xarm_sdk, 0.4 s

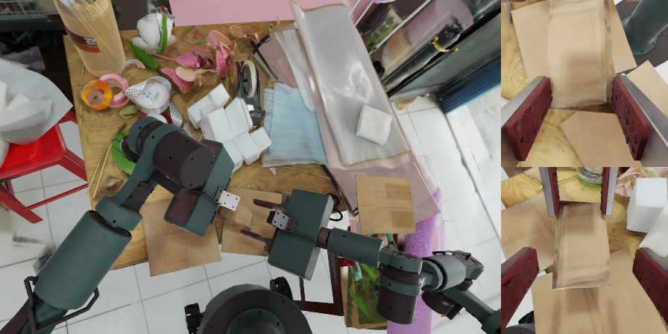R 435 58 120, 46 61 -65, 80 -60 0, 59. L 471 114 112, -29 -41 -86, -81 59 -1, 36. Camera 407 221 721, 21 -28 -94, -24 -94 23
right.set_servo_cartesian([435.2, 57.9, 120.1, -179.9, -49.8, 53.1])
right.set_gripper_position(580)
left.set_servo_cartesian([470.8, 113.6, 111.6, -179.6, -30.1, -126.3])
left.set_gripper_position(356)

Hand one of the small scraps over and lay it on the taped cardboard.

right.set_servo_cartesian([441.8, 70.1, 109.2, -180.0, -49.9, 53.7])
right.set_gripper_position(541)
left.set_servo_cartesian([470.8, 113.6, 111.5, -179.6, -30.1, -126.2])
left.set_gripper_position(243)
